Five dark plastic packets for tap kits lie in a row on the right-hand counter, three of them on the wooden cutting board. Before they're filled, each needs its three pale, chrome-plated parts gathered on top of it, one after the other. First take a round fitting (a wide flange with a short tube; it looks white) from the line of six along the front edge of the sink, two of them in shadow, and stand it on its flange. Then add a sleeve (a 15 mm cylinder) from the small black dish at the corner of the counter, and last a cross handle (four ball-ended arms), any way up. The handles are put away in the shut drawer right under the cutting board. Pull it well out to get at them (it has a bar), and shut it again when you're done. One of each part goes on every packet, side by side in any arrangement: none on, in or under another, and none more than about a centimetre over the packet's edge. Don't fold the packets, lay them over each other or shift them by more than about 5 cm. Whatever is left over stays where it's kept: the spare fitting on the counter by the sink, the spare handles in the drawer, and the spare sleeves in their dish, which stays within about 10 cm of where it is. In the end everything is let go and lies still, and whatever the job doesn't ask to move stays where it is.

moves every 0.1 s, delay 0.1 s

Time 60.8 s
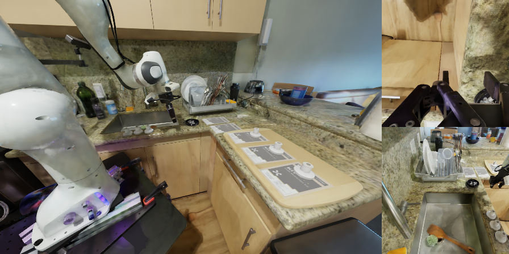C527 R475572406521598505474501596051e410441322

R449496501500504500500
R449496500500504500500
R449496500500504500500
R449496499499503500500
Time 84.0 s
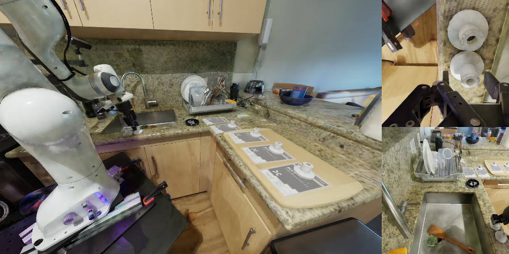C527 R414584407522598503478502597051e396443317

R502508505
R502506505
R502505505
R502505505501499501460
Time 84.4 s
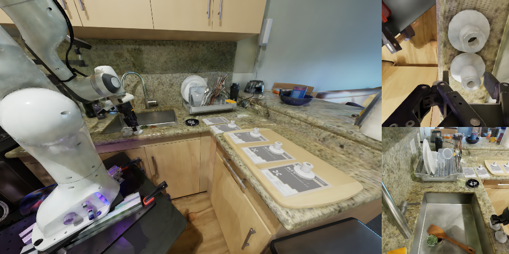C527 R414585407522598503478502597051e396442319

R501504504501499501460
R501504502500499501460
R500502501500500500462
R500500501500500500472
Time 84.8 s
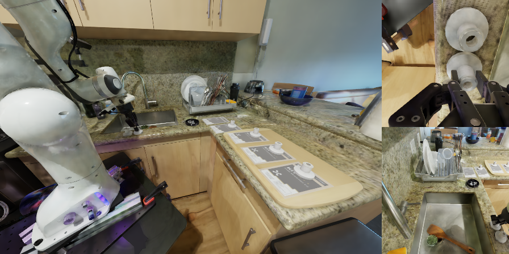C527 R415586408521598505477501597027e397442320

R500500500500500500473
R500500500500500500473
R500500500500500500473
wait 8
R500490500
R500480500
R507465503
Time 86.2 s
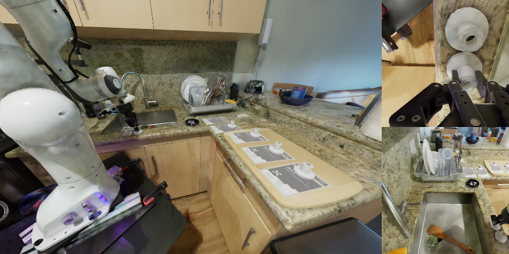C527 R415586408521598505477500597026e397442320

R515452504
R527456508
R536466509
R540479509
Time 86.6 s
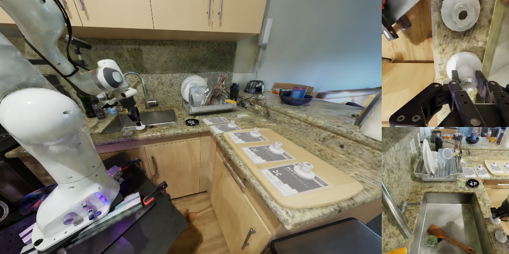C527 R419578410522597505478500598026e395443315

R543488509
R547492511498498501490
R546495513498498501490
R546497516498497502490
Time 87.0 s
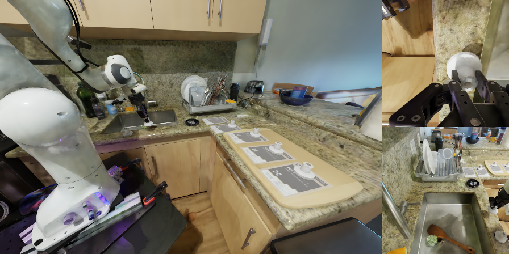C527 R433574413523597506479499598026e397442316

R545498518499497502490
R545498519499497502490
R545498519499497501490
R546498519499497501490
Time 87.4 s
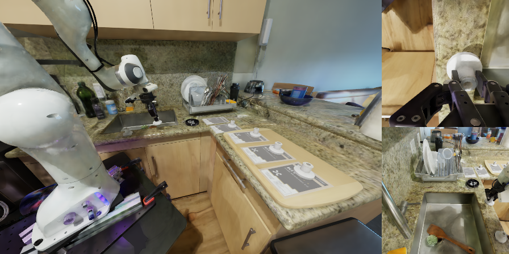C527 R446573416522597505479500598026e403442322

R546498519499497501490
R547498520499497501490
R548498520499497501490
R547498520
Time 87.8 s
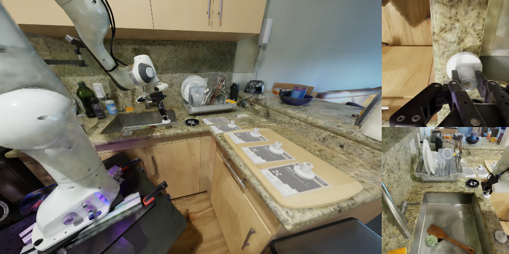C527 R461573421522597505479500598026e412442329

R548498519
R548498519
R548498518
R548498518
